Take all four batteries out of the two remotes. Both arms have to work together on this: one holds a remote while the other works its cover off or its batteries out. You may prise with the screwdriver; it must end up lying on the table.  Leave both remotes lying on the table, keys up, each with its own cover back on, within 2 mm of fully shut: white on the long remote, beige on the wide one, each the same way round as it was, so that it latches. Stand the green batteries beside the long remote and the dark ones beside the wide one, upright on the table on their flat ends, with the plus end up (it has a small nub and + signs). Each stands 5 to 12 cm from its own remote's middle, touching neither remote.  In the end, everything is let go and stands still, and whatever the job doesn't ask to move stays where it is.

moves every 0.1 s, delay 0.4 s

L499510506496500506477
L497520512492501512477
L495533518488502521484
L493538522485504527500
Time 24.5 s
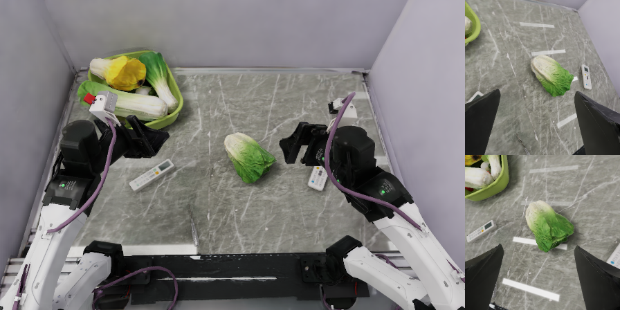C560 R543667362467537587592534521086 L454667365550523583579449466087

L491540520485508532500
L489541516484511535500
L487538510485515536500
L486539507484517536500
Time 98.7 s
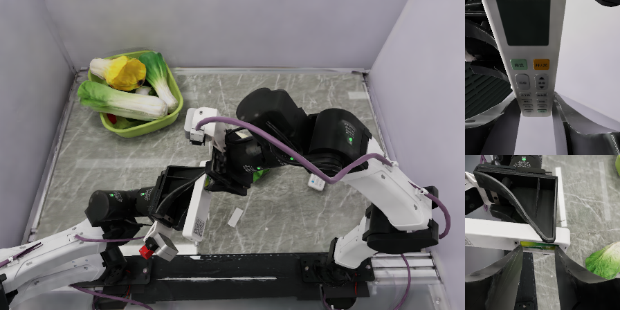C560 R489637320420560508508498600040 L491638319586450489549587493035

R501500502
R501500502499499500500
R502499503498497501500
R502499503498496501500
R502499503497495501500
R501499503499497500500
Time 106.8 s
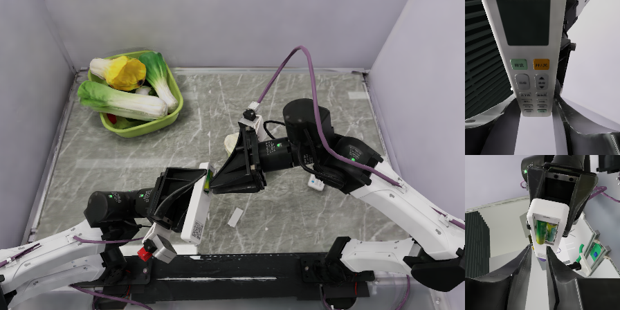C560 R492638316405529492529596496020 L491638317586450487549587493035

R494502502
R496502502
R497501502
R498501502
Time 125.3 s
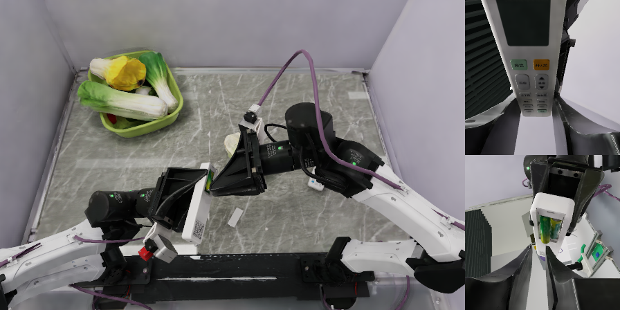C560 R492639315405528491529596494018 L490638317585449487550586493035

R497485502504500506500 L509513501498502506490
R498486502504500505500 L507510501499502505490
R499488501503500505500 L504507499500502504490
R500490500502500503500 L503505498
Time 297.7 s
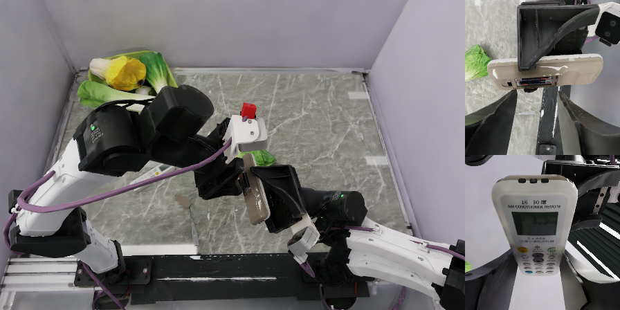C560 R508638317415450483549414512049 L506635318580559508514495401048

L503501501
L503502501
L503501501
L502501501
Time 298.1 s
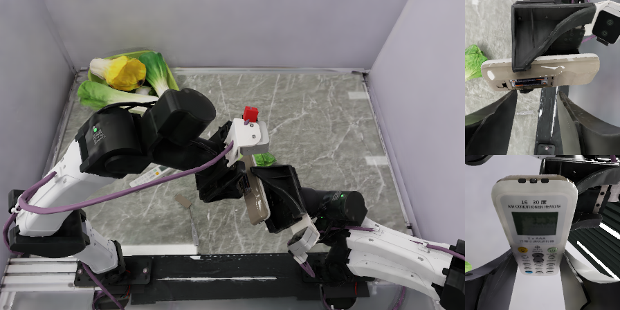C560 R508638317415450483549414512049 L506636317580560507514494401048

hold
hold
hold
hold
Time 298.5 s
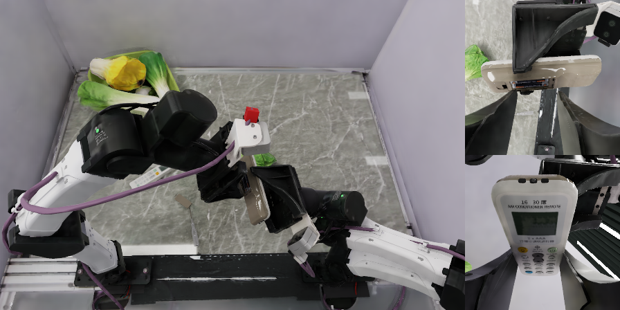C560 R508638317415450483549414512049 L507636317580560508514494401048

hold
L500501500
L501501500
L502502500
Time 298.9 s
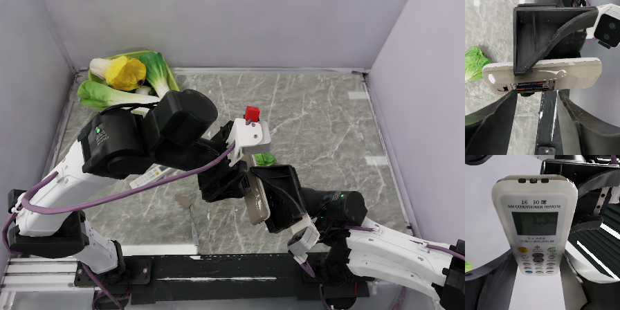C560 R508638317415450483549414512049 L507636317580559508514494401048

L503502501
L504502501
L504501501
L504501501
L505502502
L507504502
L509505502
L511507503
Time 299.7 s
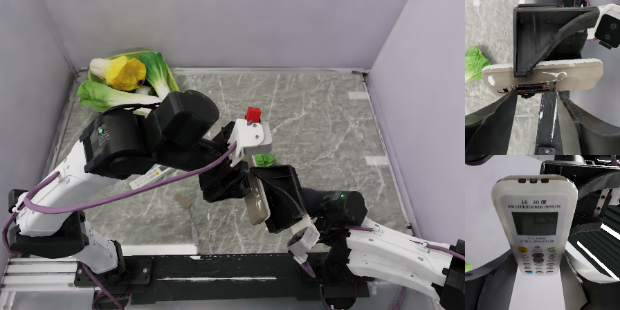C560 R508638317415450483549414512049 L507637317580559508514494401048

L512507503
L513508503
L516509504
L515509506
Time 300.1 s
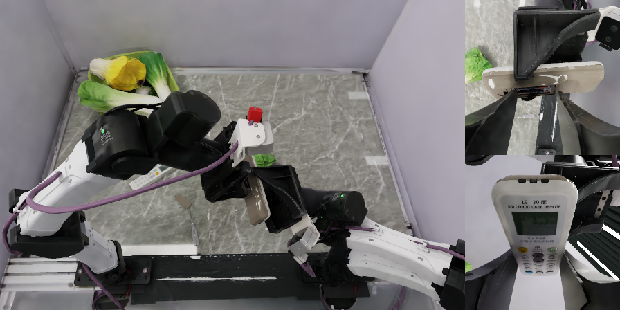C560 R508638317415450483549414512049 L508637317581559508514495401048

L514509508
L513508511
L513508513
L513508514
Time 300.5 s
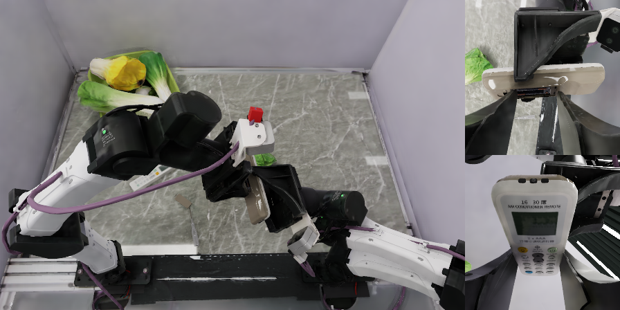C560 R508638318415450483549414512049 L509637318581558509515495401048

L513508516
L513508515
R500500498 L513508514
R500500497 L513507512
R500500497 L514507512
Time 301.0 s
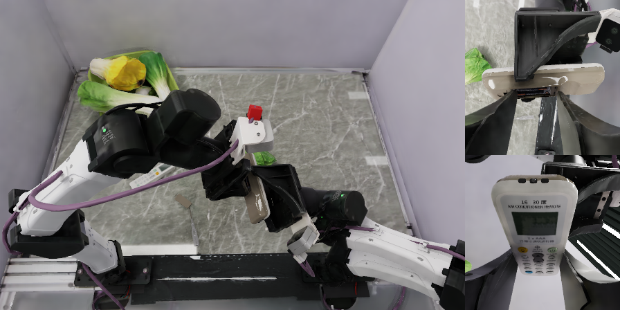C560 R508638318415450484549414512049 L509637318581558508514493401048

R500500497 L514507512
R500501498 L513507512
R500501497 L513507511
R500500496 L512507509
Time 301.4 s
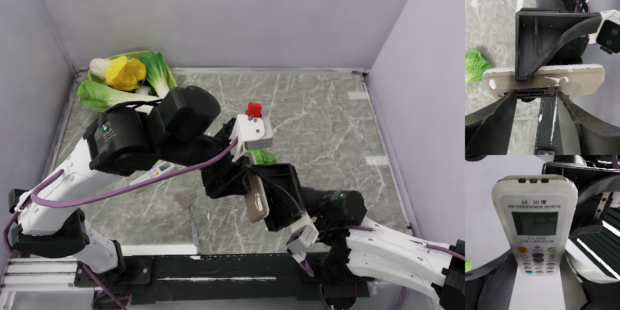C560 R508639318415450485549414512049 L509637319581558507514492401048

R500500496 L512507509
R500500496 L512506509
R500499496 L512505508
R500499496 L512505508
